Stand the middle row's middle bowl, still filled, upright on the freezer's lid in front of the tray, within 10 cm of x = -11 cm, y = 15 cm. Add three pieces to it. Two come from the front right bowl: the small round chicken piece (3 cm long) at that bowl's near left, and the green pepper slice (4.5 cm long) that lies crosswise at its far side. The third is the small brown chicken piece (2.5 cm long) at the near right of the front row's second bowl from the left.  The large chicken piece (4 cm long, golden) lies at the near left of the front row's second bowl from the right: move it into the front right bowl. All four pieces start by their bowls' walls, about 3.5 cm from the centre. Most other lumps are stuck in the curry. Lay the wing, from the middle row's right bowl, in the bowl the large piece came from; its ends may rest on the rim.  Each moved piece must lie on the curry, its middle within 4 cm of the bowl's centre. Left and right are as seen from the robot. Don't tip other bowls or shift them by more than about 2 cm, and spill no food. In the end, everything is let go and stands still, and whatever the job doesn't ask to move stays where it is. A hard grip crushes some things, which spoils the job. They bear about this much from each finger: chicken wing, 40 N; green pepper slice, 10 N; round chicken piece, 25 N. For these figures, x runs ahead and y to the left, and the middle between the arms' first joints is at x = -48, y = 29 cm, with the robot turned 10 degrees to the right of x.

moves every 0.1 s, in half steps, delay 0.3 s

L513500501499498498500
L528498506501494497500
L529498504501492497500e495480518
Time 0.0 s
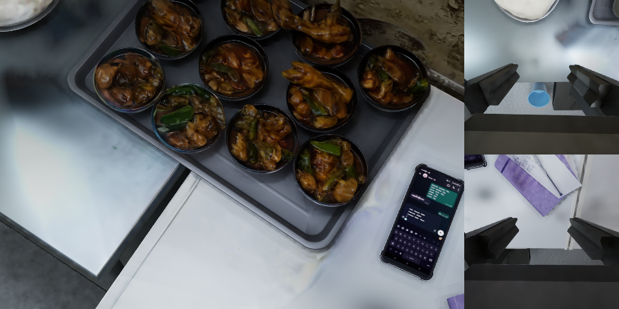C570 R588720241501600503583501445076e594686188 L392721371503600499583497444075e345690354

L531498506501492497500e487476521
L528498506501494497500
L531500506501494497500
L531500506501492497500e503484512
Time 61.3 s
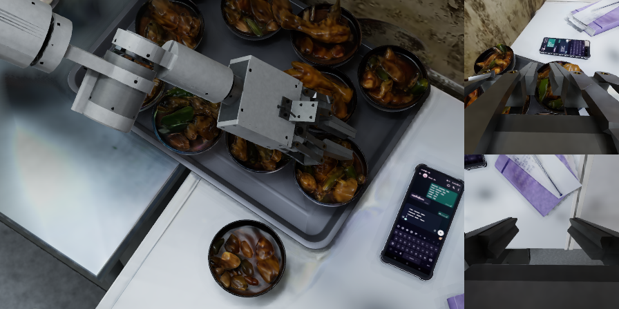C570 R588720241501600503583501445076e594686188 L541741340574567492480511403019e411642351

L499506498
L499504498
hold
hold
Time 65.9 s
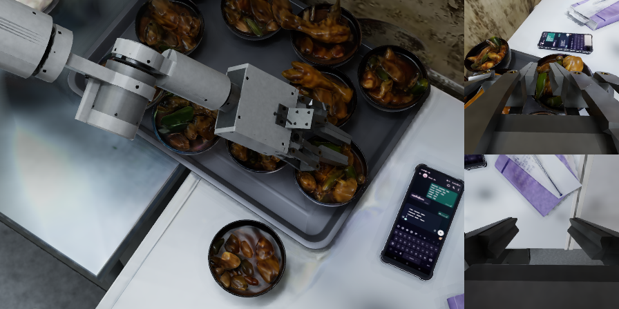C570 R588720241501600503583501445076e594686188 L540745339574567492480510403019e410648350

L502502496
L502502496
L501504497
L499504498
L500504500
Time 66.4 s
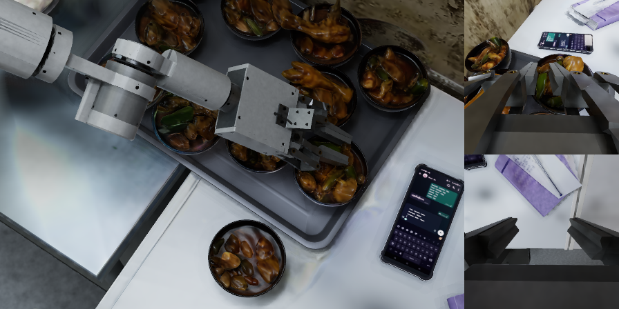C570 R588720241501600503583501445076e594686188 L541745339574567492479511403019e410649350

L500504500
L500504500
L500504500
L502504499e497510499
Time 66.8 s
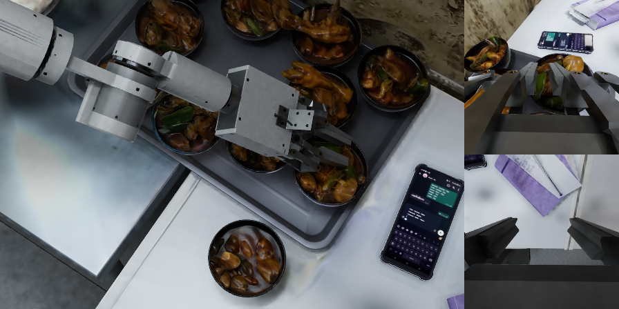C570 R588720241501600503583501445076e594686188 L541746339574567492480510403019e410649350

L502504499
L500500500
L500500500
hold
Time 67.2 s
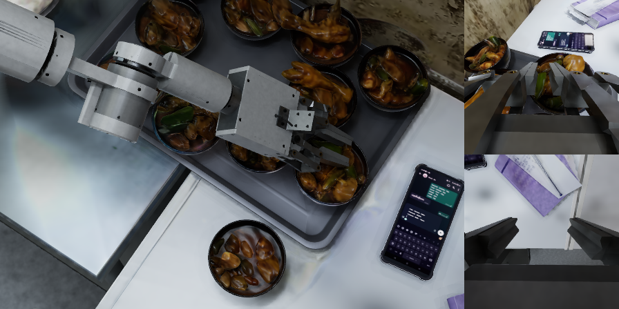C570 R588720241501600503583501445076e594686188 L541746339574566492480511403019e410650350

hold
L500500500500500500492
L500500500500500500492
L500502500500500500494
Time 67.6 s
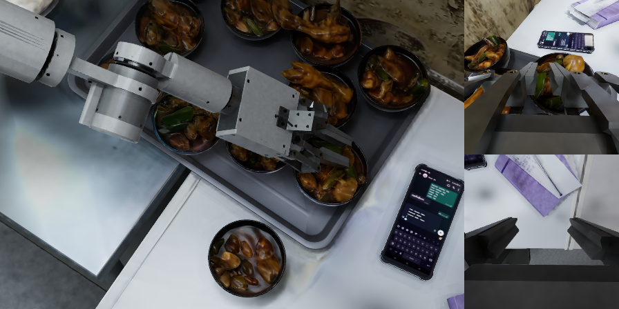C570 R588720241501600503583501445076e594686188 L541746339574566492480510403019e410650349

hold
hold
hold
hold
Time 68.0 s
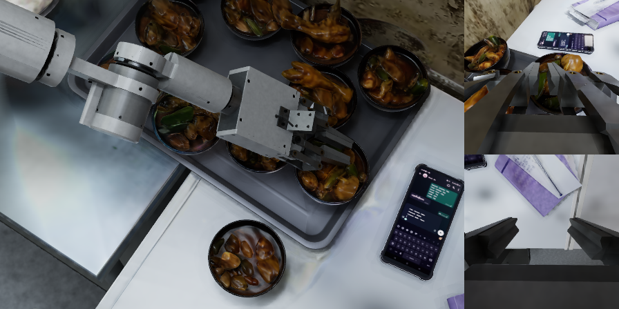C570 R588720241501600503583501445076e594686188 L541746339574566492480510403012e410650350

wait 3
L501488502
L502478503
L501480502
L501482502
L500484500
L500484500
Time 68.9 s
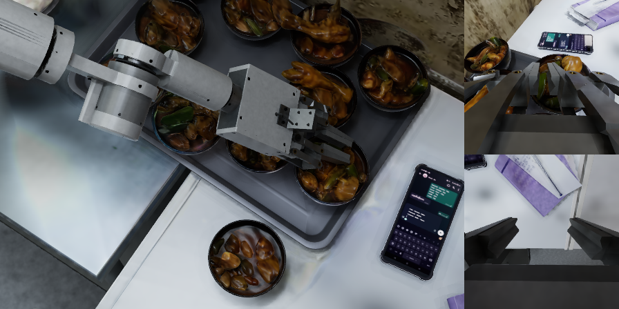C570 R588720241501600503583501445076e594686188 L541744340574567492480510403012e410649350

L500490500
L501496502
hold
hold
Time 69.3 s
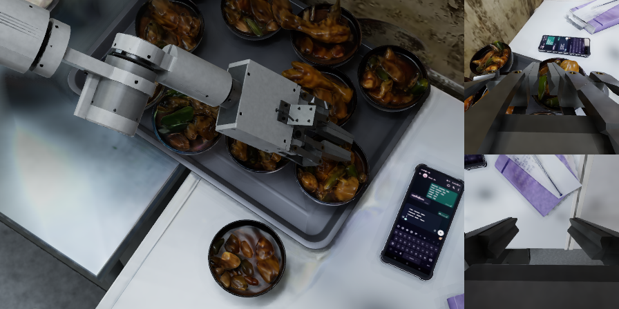C570 R588720241501600503583501445076e594686188 L541741339574567492480510403012e409647351

hold
L500502500500500500506
L500506500500500500506
L500506500500500500505
L500506500
L500506500
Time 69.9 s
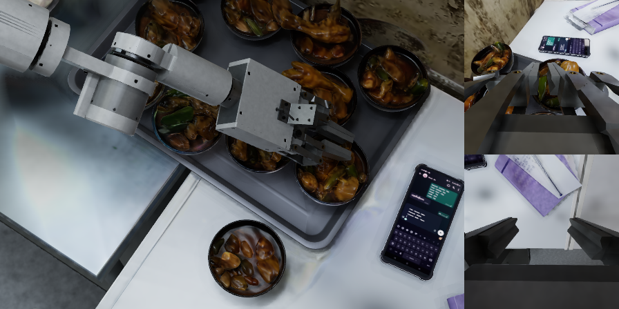C570 R588720241501600503583501445076e594686188 L541741340574567492480510403015e409647351

L500506500
L500504500
L500504500
hold
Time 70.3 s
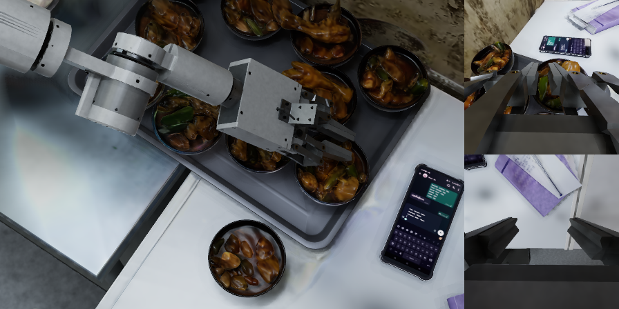C570 R588720241501600503583501445076e594686188 L541742340574567492480511403016e409647351

L499504498
L500506500
L500506500
L500504500
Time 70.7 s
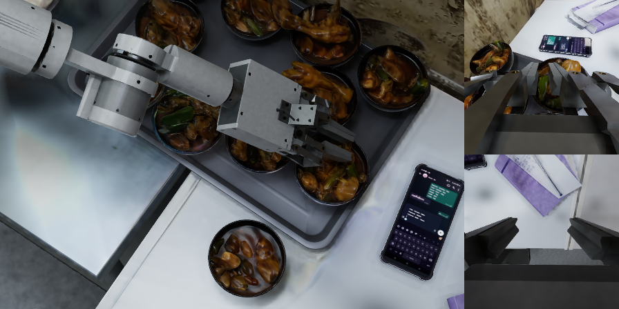C570 R588720241501600503583501445076e594686188 L541743340574567492480510403016e409648351

L500504500
L500504500
hold
hold
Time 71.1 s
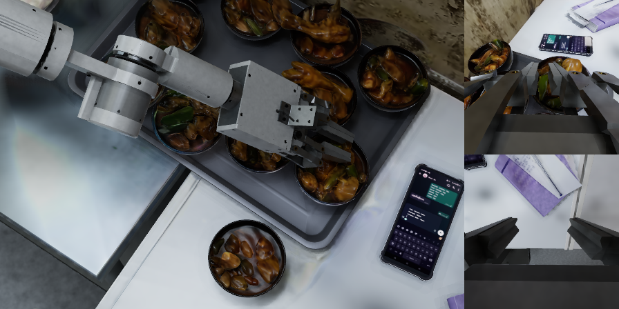C570 R588720241501600503583501445076e594686188 L541744340574567492480510403016e410648350

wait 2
L498502501500500500505
L498504501500500500505
L497504502
hold
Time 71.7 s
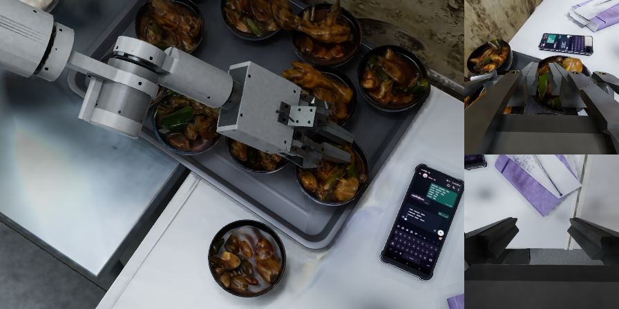C570 R588720241501600503583501445076e594686188 L541744340574567492480510403017e410648350

hold
hold
hold
L502500499
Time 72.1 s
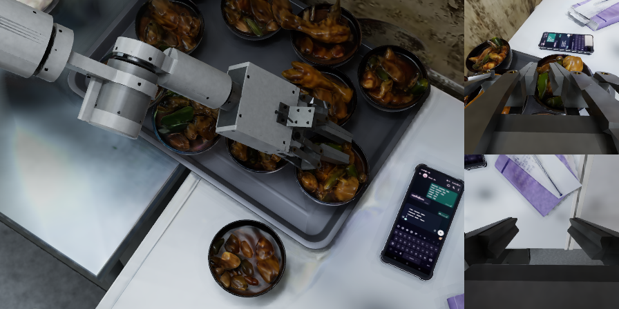C570 R588720241501600503583501445076e594686188 L541745340574567492480510403019e410649350

L502502496
L502504496
L501504497
L500504500
hold
L500504500
L500504500
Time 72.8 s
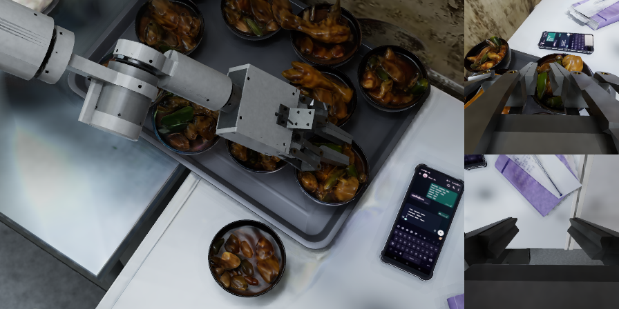C570 R588720241501600503583501445076e594686188 L541745340574567492480511403019e410649350

L500504500
L500504500
L502504499
L500504500
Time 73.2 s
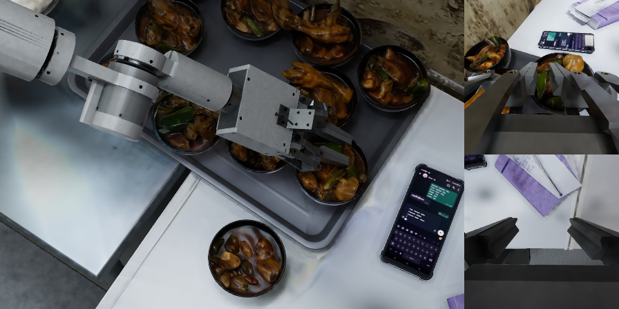C570 R588720241501600503583501445076e594686188 L541746340574567492480510403019e410649349

L499504498
L501504497
L500500500
hold
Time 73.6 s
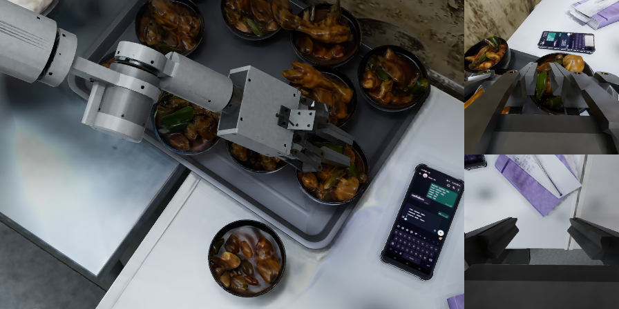C570 R588720241501600503583501445076e594686188 L541746340574566492480510403019e410650349

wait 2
L500500500500500500492
L500502500500500500492
L500500500500500500493
hold
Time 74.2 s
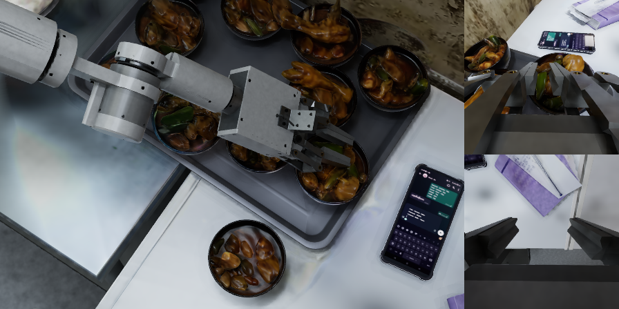C570 R588720241501600503583501445076e594686188 L541746340575566492480510403018e410650349

hold
hold
hold
hold
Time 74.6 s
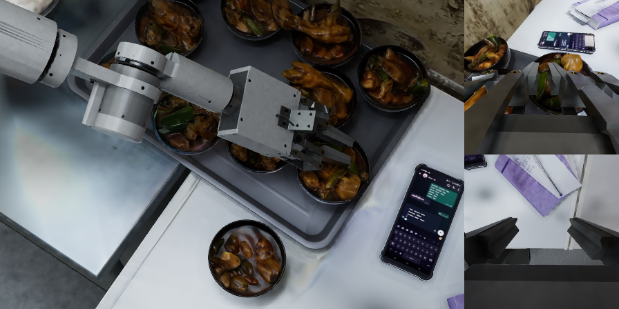C570 R588720241501600503583501445076e594686188 L541746340575566492480510403014e410649349

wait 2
L502490503
L503480505
L502478503
L501482502
L500484500
L500484500
L501490502
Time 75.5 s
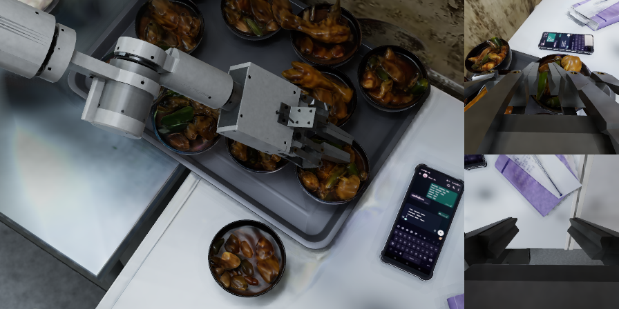C570 R588720241501600503583501445076e594686188 L541744340574567492480510403014e410648350

hold
Le494508502
Le494508502
hold
